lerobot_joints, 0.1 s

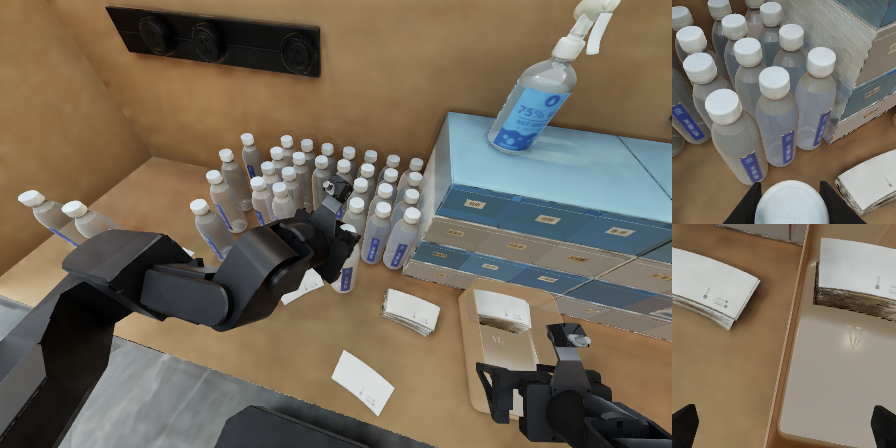R joints -27 61 13 -129 -62 -28 88, 489 -314 146, 56 14 -82, 25 -97 0, 94. L joints 77 -20 -70 115 51 58 -70, 601 -15 244, 75 -41 -51, -48 -88 0, 31. Torso joints 120. Base. Camera 363 -51 571, 61 15 -78, 27 -96 3
{"right_j1.pos": -27.1, "right_j2.pos": 60.8, "right_j3.pos": 12.9, "right_j4.pos": -129.5, "right_j5.pos": -62.0, "right_j6.pos": -27.8, "right_j7.pos": 88.3, "right_grip.pos": 94, "left_j1.pos": 77.0, "left_j2.pos": -19.6, "left_j3.pos": -69.5, "left_j4.pos": 115.2, "left_j5.pos": 51.2, "left_j6.pos": 58.1, "left_j7.pos": -69.7, "left_grip.pos": 31, "t1.pos": 120.0, "forward.pos": 0.0, "left.pos": 0.0, "turn_left.pos": 0.0}

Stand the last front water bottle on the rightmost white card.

{"right_j1.pos": -27.1, "right_j2.pos": 60.8, "right_j3.pos": 12.9, "right_j4.pos": -129.5, "right_j5.pos": -62.0, "right_j6.pos": -27.8, "right_j7.pos": 88.3, "right_grip.pos": 95, "left_j1.pos": 76.4, "left_j2.pos": -23.8, "left_j3.pos": -68.9, "left_j4.pos": 120.0, "left_j5.pos": 51.2, "left_j6.pos": 58.4, "left_j7.pos": -70.7, "left_grip.pos": 12, "t1.pos": 120.0, "forward.pos": 0.0, "left.pos": 0.0, "turn_left.pos": 0.0}
